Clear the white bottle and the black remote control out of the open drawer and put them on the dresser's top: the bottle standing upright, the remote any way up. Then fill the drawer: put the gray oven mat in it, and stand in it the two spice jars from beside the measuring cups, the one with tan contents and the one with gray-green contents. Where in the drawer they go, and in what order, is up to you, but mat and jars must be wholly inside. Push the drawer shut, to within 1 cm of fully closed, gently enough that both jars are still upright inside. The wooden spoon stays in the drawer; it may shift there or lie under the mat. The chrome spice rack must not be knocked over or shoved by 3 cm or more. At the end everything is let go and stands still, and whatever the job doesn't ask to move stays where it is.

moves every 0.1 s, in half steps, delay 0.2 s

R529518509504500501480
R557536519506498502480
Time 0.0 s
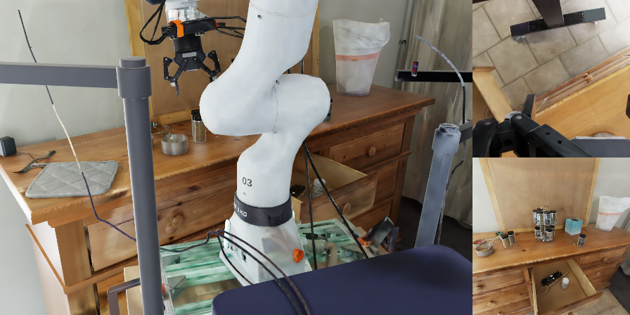C523 R475572528514596477402511487087e514472441

R601562534510496506482
R638580543514494508492
R656590546516494509500
R662592542517492507500
R659590540519492507500
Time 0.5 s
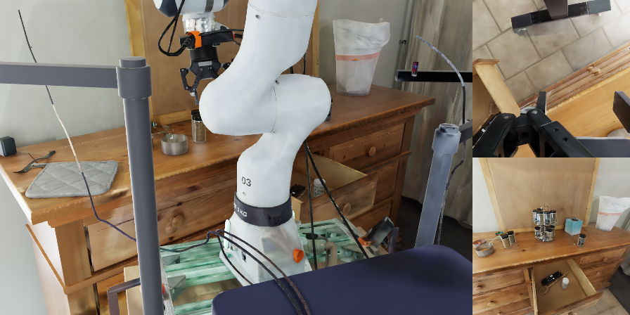C523 R490582535511598481401508487067e516472442

R656590541519492507500
R653594542519492507500
R653596544517490507500
R648600549516490504500
R647604553516490504500
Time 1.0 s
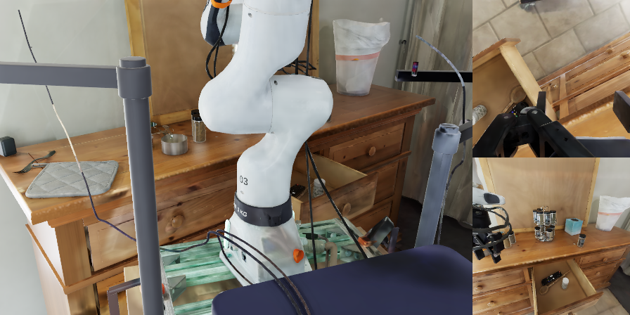C523 R519599544505600493401504486067e519472447

R642612559514492503500
R639618562511492504500
R631622572511494504500
R629626582511494504500
R624632589509494504500
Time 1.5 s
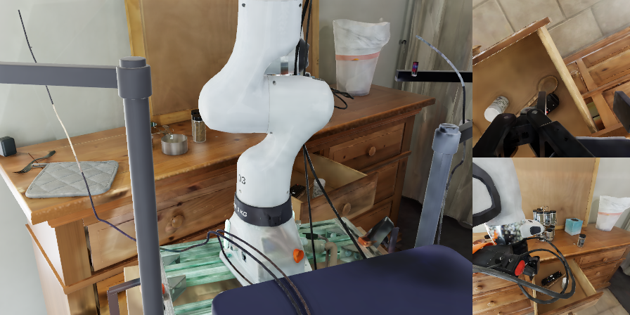C523 R544618552501600502402502483067e522476467

R621638592507494503500
R613646595507494503500
R607650599507494503500
R590650586507494503500
R576646574507496503500
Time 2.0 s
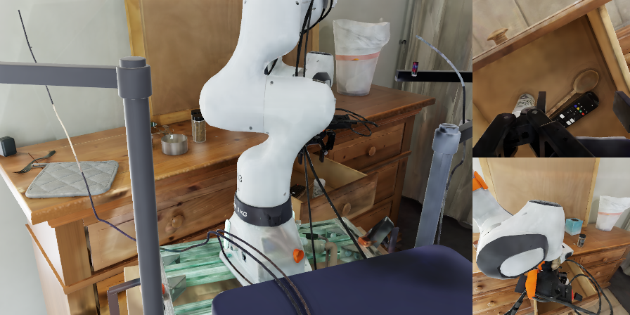C523 R565640565499600507402500481067e530489493

R555636550507498503500
R542626530506498502500
R540592503
R543560483
R549528468
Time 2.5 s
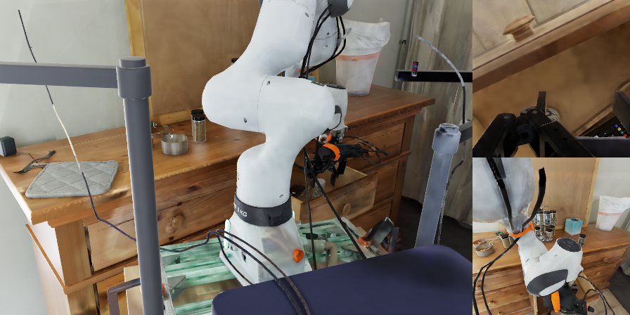C523 R576665570498600508402499479067e542506507

R551506460
R550496456
R551496443
R543496442
R535494445
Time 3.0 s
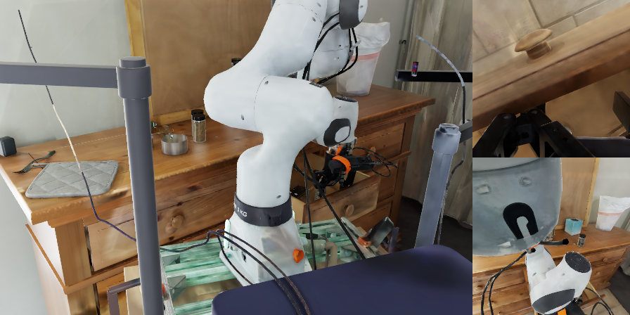C523 R583669565497600509402499479067e549511507

R523492460
R516492472
R505486519501504498500
R500482560501508498500
R496476602501512498500
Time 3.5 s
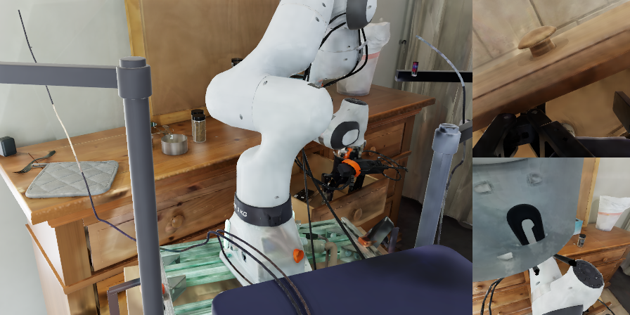C523 R587669561497599510402499479067e551511505

R491476630500514500500
R490484621498514499500
R496492602497512501500
R504504560496508500500
R510508530496506500500
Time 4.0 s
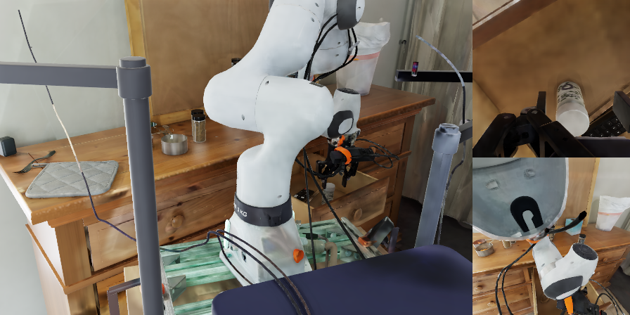C523 R585664580498599512401500485067e547512509

R513508510
R511506500
R506502500
R504500501
hold
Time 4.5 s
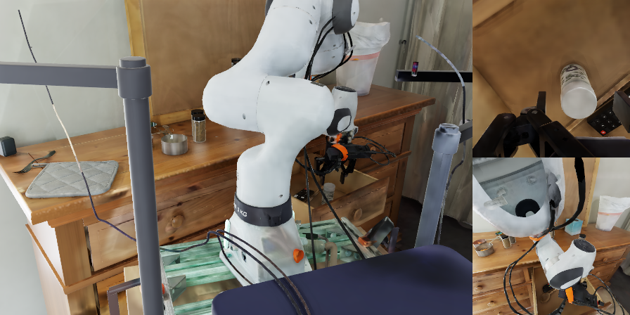C523 R586665583498599511401500487067e545515512

hold
hold
hold
hold
hold
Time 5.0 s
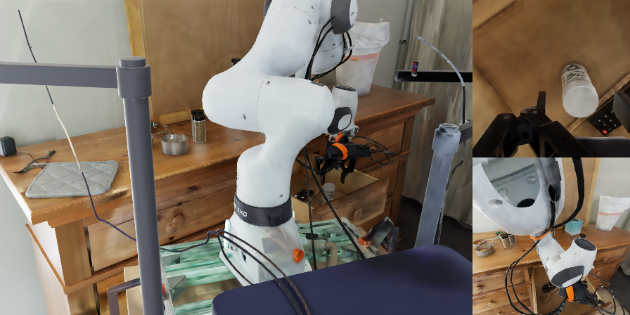C523 R586665584498599510401499488067e544516512

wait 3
R493514512
R484528528
R484548530
R487564527
R494566521
R500560515
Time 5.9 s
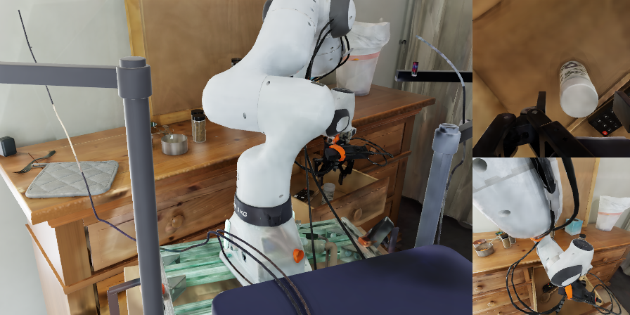C523 R584669586498600509401499487067e544519514

R502546516
R502534516
R502520516507500499500
R500510515507500499500
R501504513507502499500
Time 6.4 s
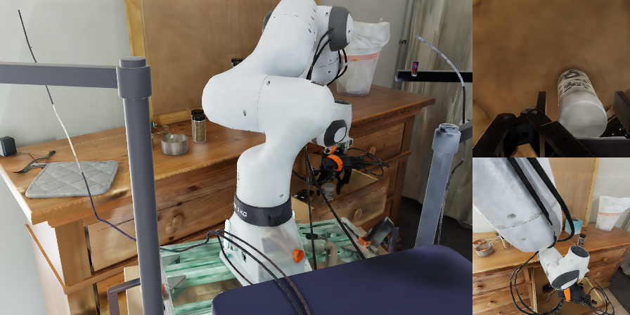C523 R584678587498600508401499487067e544526517

R500500511
R500500511506502500460
R501500509504500500460
R500502506504500500460
R501502503504500500460
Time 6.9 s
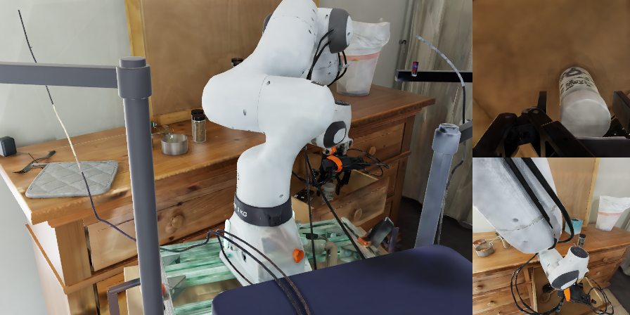C523 R584678588498600509401500487056e545527517

R502502501502500501460
R499502497500500500461
R500502496500500500461
R500502496500500500461
R500502496
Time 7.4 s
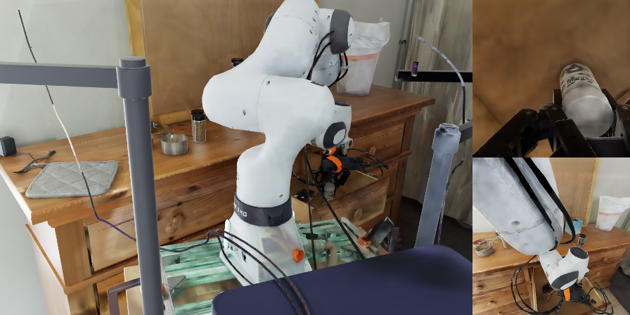C523 R584678589498599511401500488039e545526517

R500502496
R500502496
R500502496
R497464497
R497426497
R496370500
R492318503
R488284504
R480268501492500503490
R475268498492502503490
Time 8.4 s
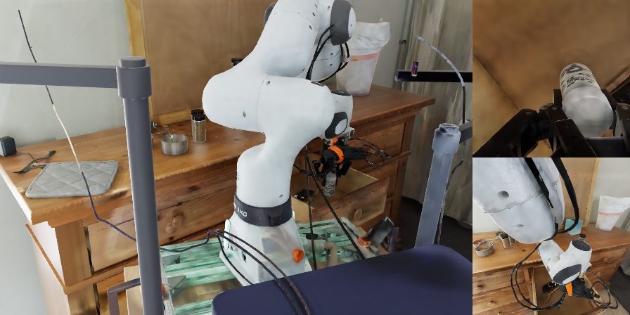C523 R586662593500599514401502487039e543518513

R472276500492502503490
R457294515492502503490
R445310534492502503490
R419350569493504501490
R401386602495504502490
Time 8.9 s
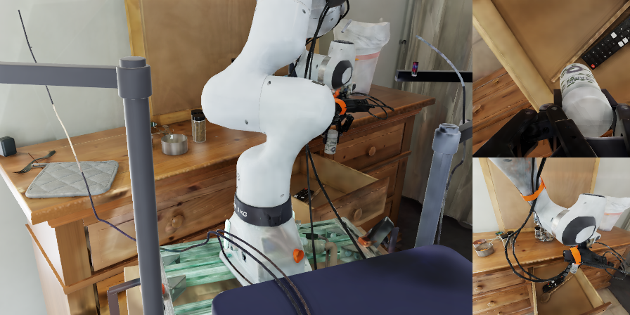C523 R583624599499599513401501486039e536500504

R397428616493502501490
R403460618494502500490
R431498595494502500490
R456526571494502500490
R481534542494502500490
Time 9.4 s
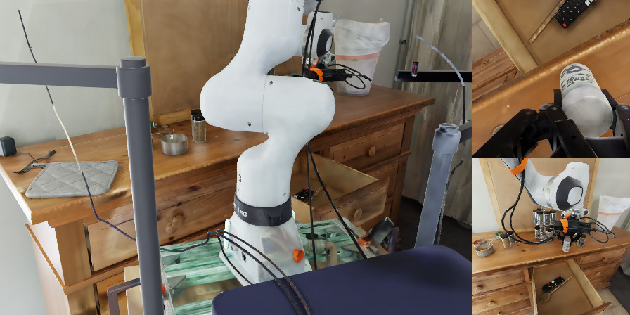C523 R565610618498599513401500486039e530499505

R494530521494502500490
R497518514
R496508511
R496498509
R495498507
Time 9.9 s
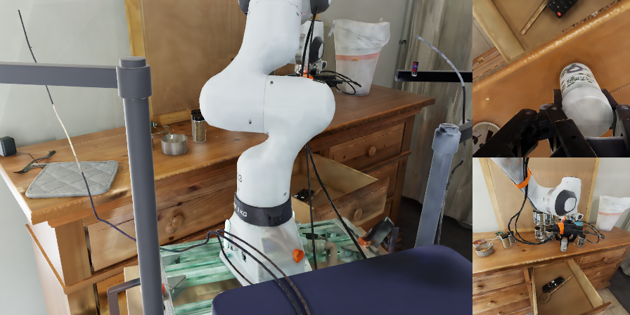C523 R563617622499599511401500486039e529505510

R495498507
R495498507
R496498505
R495498502
R496498500
R496498499
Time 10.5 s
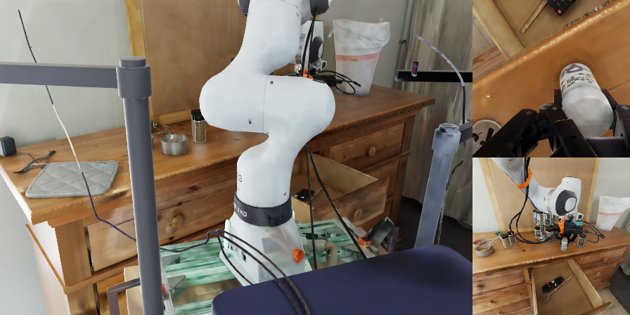C523 R563617623499599511401500487039e529506511

R497498497
R499498497
R500498496
R500498496
hold
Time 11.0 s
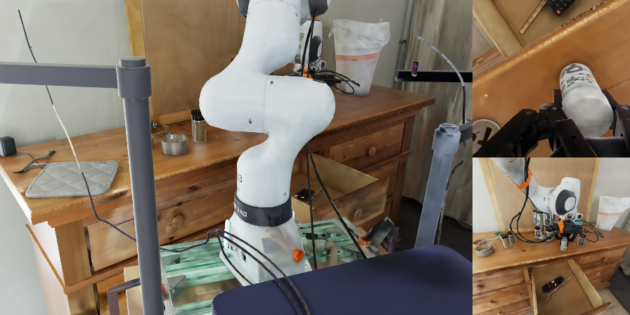C523 R562617623499599510401500487039e529506511

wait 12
R499498497501500503525
R499498497501500503525
R499498497501500503525
R498498499502500501518
R499496502502500501510
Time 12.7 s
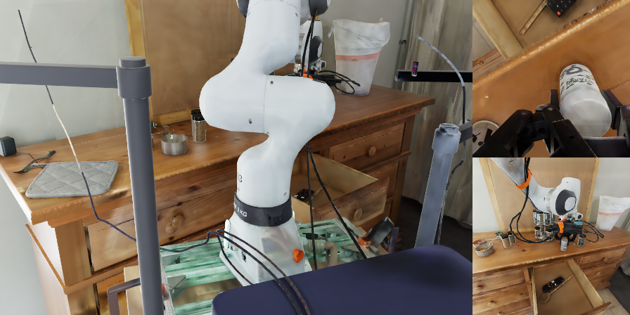C523 R563617622499600510401500487055e529506511

R499496504
R499498504
hold
hold
R499502504
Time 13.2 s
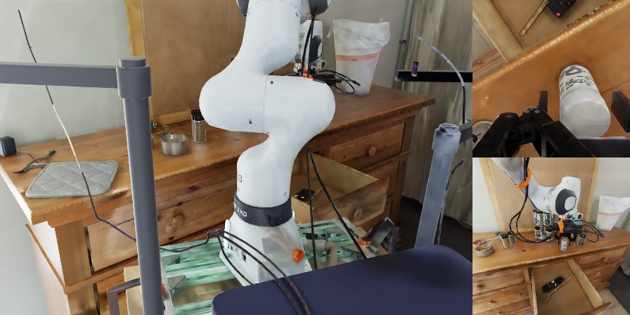C523 R562617622499600510401500488064e529504510

R499502504
R500500504
R506488470
R510476437501502503500
R525466385503518510500
R537456344503532519500
R547460318505548526500
R550466307507558531500
R541502329508566533460
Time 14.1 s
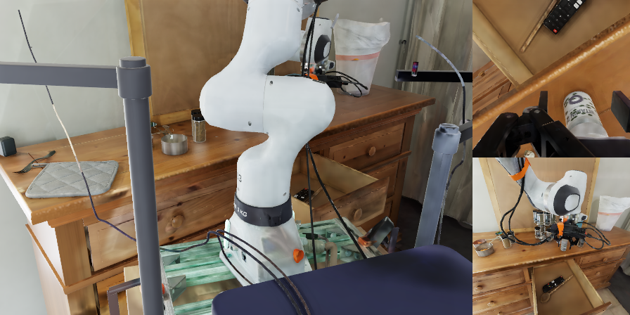C523 R568613606493599512400493502064e530496501

R528534356507568535460
R512590410506566533460
R499634459507562531460
R492666503506556528463
R491688533505552526472
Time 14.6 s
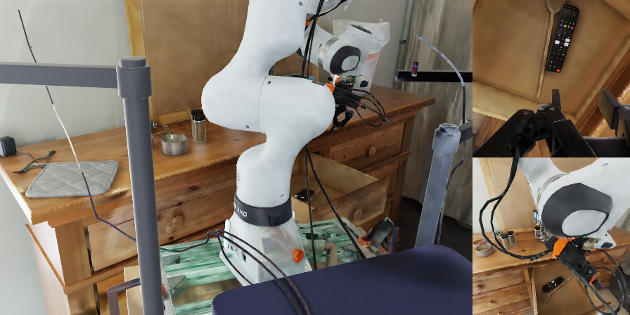C523 R574620581477595523415469543033e536489491

R501696563504546523482
R508694587504540521491
R525678626507528516500
R535664654506518511500
R543646671509510506500
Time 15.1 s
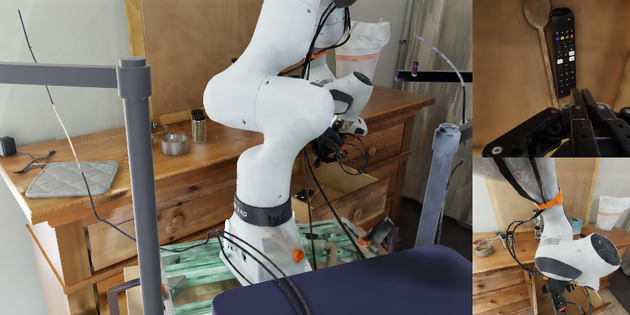C523 R570652584472591531437458565005e544505504

R544634679507508505495
R529626654503504503514
R511620627
R500606591
R495588565498498499494
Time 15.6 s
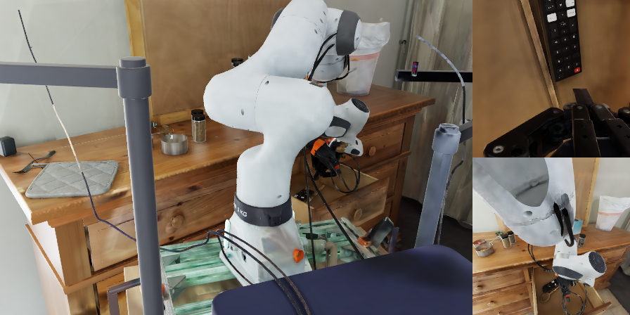C523 R575672608472589536442454567011e549530516

R496570548498498499486
R498554536498498499488
R506538524
R513528512
R520522497494494498500
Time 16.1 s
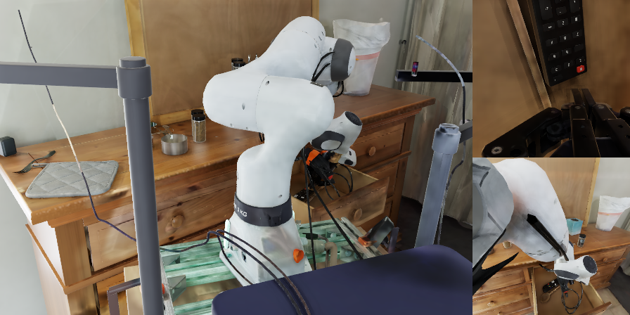C523 R573683614472589537442454567005e548544520

R528520485493492495500
R535518471489486489495
R541518458486482486514
R543516446483480483500
R542516437480478481500
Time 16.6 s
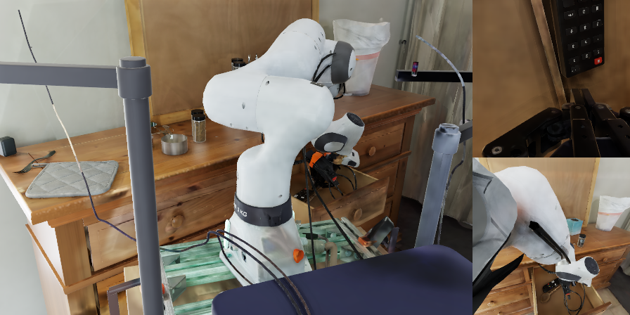C523 R579684612475590534438458566002e549545520

R531506433481480484494
R500500500500500500500
R500500500500500500504
R493498512503502503512
R494498510501502503514
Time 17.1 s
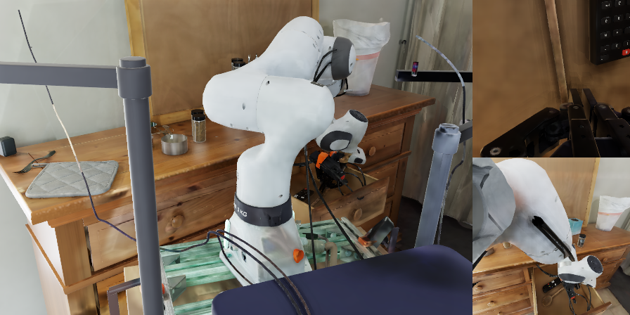C523 R583683609478592531434463565005e548544520

R497498507501502503506
R498502506
R499502504
R499502504
R499502504
R502476494500496500500
R509450484500490496500
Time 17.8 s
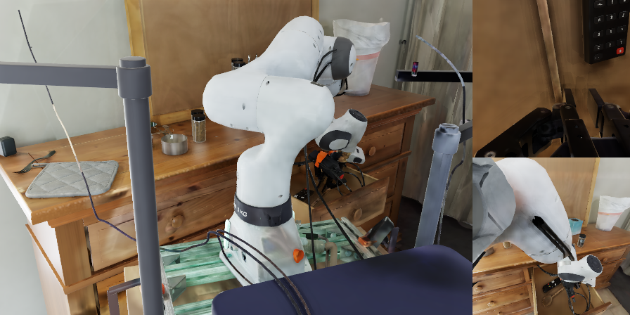C523 R582682610478592532435462565019e549542520

R491436464499478493540
R472430441498468488540
R429446413496456483540
R393462392493448480540
R374476385492444477536
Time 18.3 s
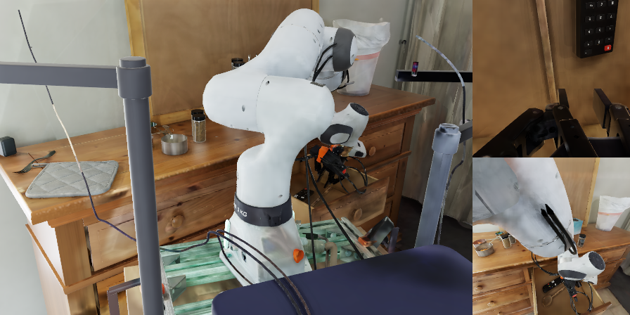C523 R581675607478592532428463559039e547535518

R372482384490446477527
R398482401491454479518
R424482416494460483509
R459482440496472488500
R485484462497480490500
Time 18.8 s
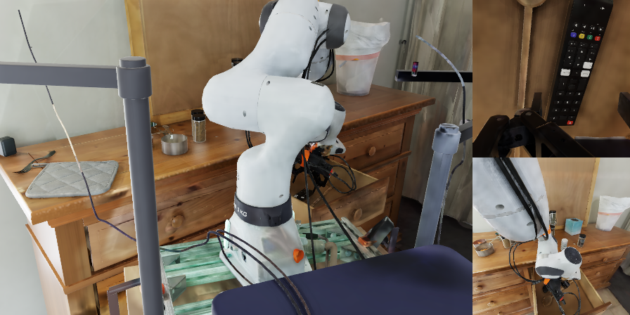C523 R559674592480595523412472539076e542522516

R503486477499486493500
R508488486499488493500
R506490490500490494500
R508492490500490496500
R506494491500494496500
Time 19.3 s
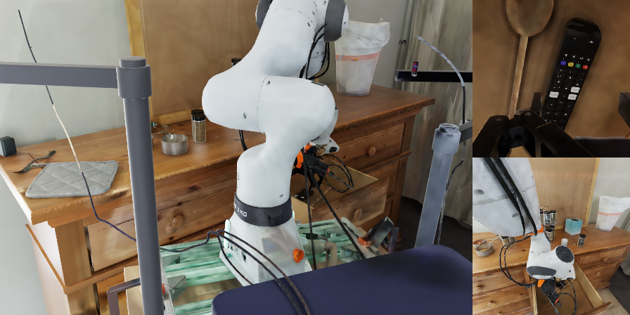C523 R557672588481596522409475534076e540518515

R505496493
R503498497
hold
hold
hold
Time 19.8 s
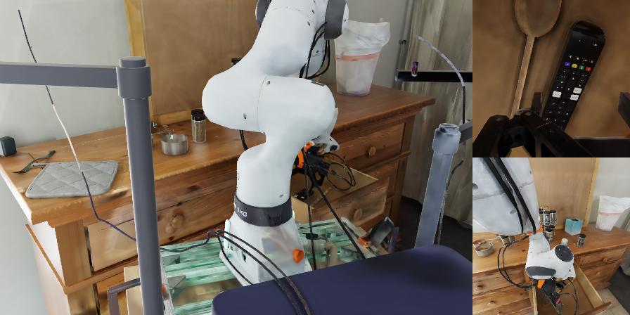C523 R558671587483596521408476532076e540518515

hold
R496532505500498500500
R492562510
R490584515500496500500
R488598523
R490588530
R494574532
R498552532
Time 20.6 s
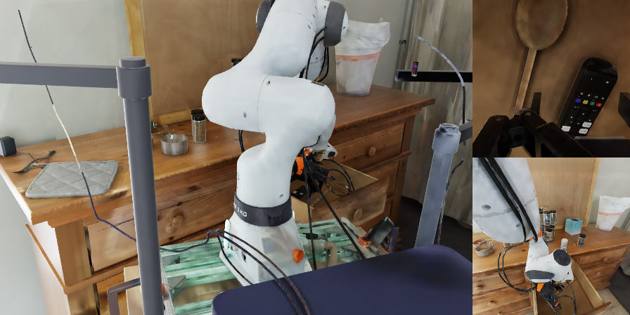C523 R556680586482597519407477530076e541523517

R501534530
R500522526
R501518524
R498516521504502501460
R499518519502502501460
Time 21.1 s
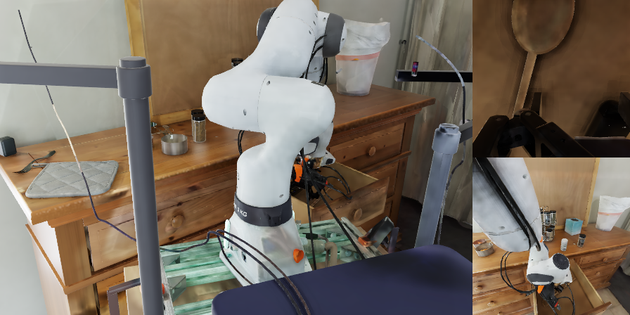C523 R556684587483597519407478530076e541528519

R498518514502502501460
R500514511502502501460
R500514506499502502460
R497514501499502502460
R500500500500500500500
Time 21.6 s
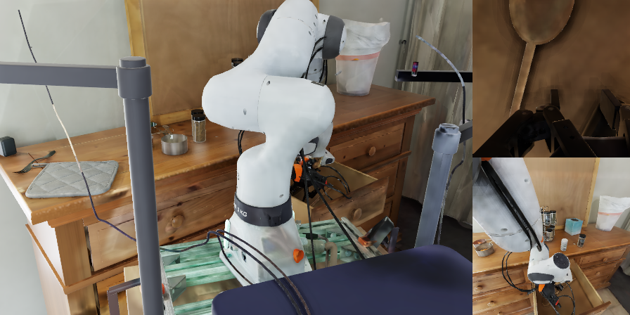C523 R556685590483596521407478529035e541529519

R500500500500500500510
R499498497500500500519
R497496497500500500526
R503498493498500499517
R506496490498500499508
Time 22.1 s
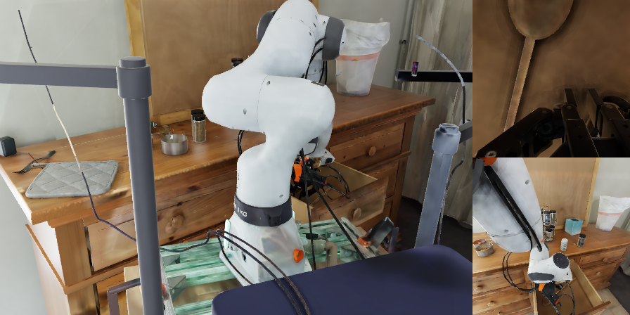C523 R555685591483596522407477529027e541530520

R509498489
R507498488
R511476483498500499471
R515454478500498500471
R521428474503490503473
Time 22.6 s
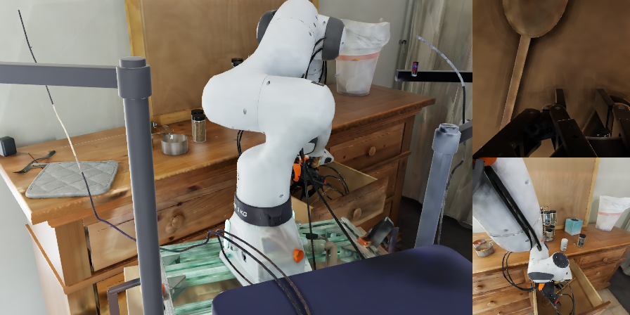C523 R555685591483596522407477529033e542529519

R520402471507480505483
R513396473508476507493
R503398471508476512500
R490420470504482510500
R481442471501488509500
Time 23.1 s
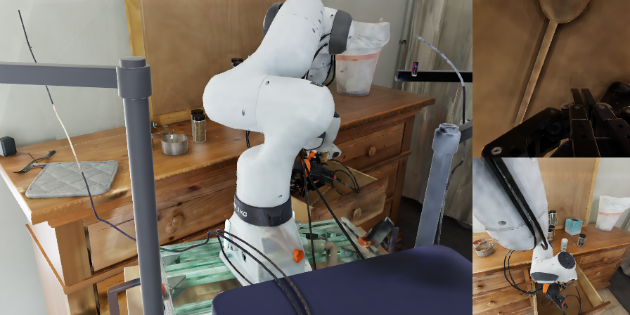C523 R562676590482595525405476521006e546524516

R476460475500492506494
R472470478498492506514
R473472482498494506500
R479472483498494506500
R484472485499496504494
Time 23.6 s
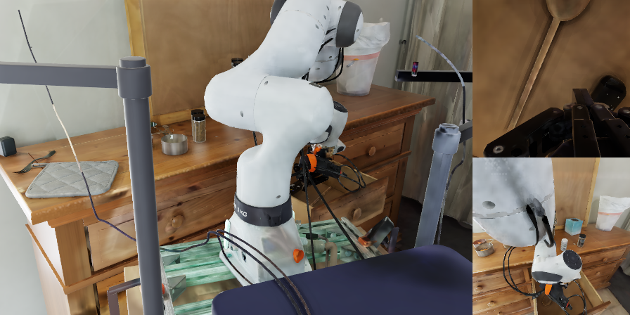C523 R562672589479594525405474517012e548519512

R491476490499498502486
R496484494499498502487
R499494497
hold
R504508501
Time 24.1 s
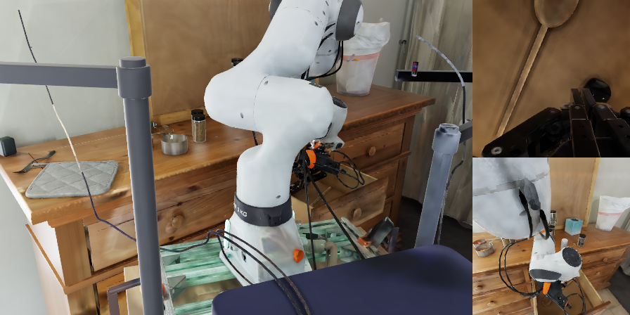C523 R559668587477594524405473515006e547516511

R504508501
R503508503
R502508505
R502508505
R502508505
R502508505
R502506505
R503504508
